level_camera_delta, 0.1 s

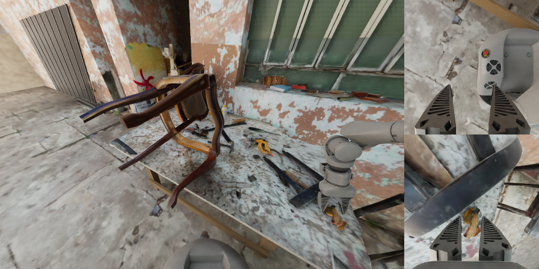R 599 620 261, 26 93 -25, 92 -32 -24, 62. L -305 895 -57, 0 100 9, 100 0 0, 119. Base. Camera 653, 0 58 81, 100 0 0

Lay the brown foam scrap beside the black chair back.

R499501501500500501506 L500500500500500500500 B500500500
